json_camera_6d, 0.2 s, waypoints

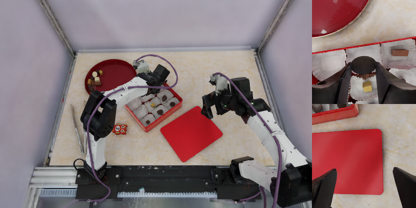R 241 13 891, -44 -12 89, 84 -41 36, 88. L -58 -80 1032, -33 -22 92, 88 -42 21, 38. Camera 959, -3 -49 -87
{"right": {"position": [0.241, 0.013, 0.891], "rotation": [-0.320, -0.906, -0.275, 0.840, -0.406, 0.360], "gripper": 0.088}, "left": {"position": [-0.058, -0.080, 1.032], "rotation": [-0.344, -0.878, -0.333, 0.881, -0.425, 0.210], "gripper": 0.038}}

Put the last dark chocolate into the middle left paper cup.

{"right": {"position": [0.241, 0.014, 0.890], "rotation": [-0.321, -0.906, -0.275, 0.839, -0.407, 0.361], "gripper": 0.089}, "left": {"position": [-0.055, -0.075, 1.042], "rotation": [-0.346, -0.877, -0.332, 0.880, -0.426, 0.208], "gripper": 0.032}}
